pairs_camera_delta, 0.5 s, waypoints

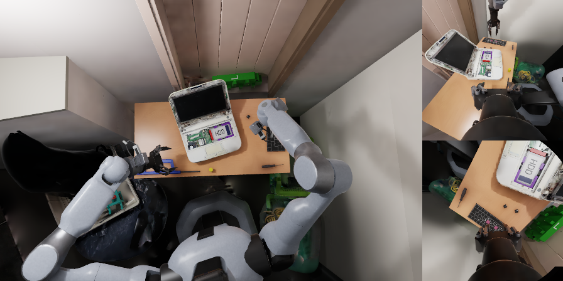R 270 -74 1305, 17 7 98, -63 -76 17, 47. L -164 77 1239, 63 -9 78, 34 92 -17, 86. Camera 1363, 0 -14 -99

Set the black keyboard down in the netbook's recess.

R: position x=+54 y=-8 z=+17 rotation rx=+2.8 ry=+3.6 rz=+32.5 grip=-1 | L: rotation rx=-0.1 ry=+0.0 rz=+0.0 grip=-1
